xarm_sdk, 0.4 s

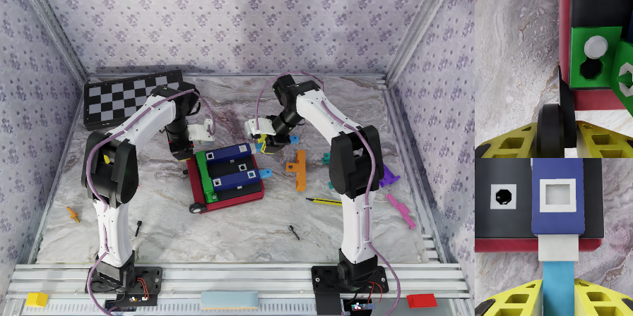R 374 -81 96, -11 48 -87, 97 25 2, 19. L 361 164 85, 0 1 -100, -97 -25 0, 22. Camera -170 -2 953, 50 0 -86, 0 -100 0
right.set_servo_cartesian([373.7, -81.0, 95.9, 178.9, -29.6, 105.0])
right.set_gripper_position(172)
left.set_servo_cartesian([360.5, 163.6, 85.0, -179.9, 0.7, -75.4])
left.set_gripper_position(201)

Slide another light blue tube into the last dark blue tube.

right.set_servo_cartesian([371.5, -73.3, 95.9, 178.9, -29.6, 104.9])
right.set_gripper_position(47)
left.set_servo_cartesian([359.5, 161.5, 84.2, -179.6, 0.1, -76.0])
left.set_gripper_position(57)
